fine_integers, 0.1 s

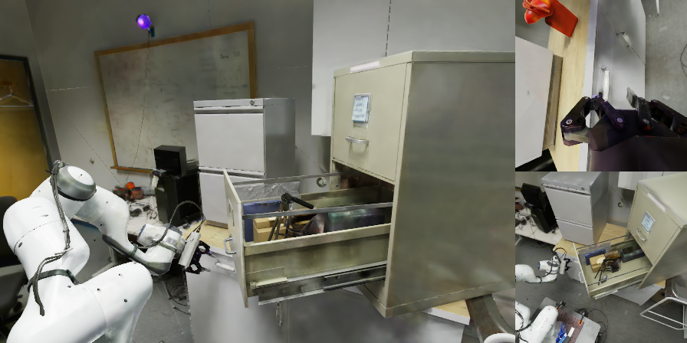R 571 228 -29, 66 -37 -66, -72 -7 -69, 52. Camera -192 -533 662, 82 52 -25, 53 -85 -3
57121,22799,-2927,-17851,19512,-11465,5183

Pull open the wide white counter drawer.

58663,22399,-4243,-16821,19047,-12022,4463
